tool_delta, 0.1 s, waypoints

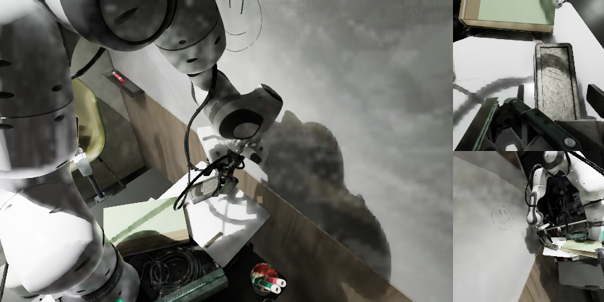R -49 666 538, -46 88 -11, -37 -8 93, 77. Camera 757, 0 70 72, 100 0 0

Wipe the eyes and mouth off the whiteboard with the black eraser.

R489502504499500500501
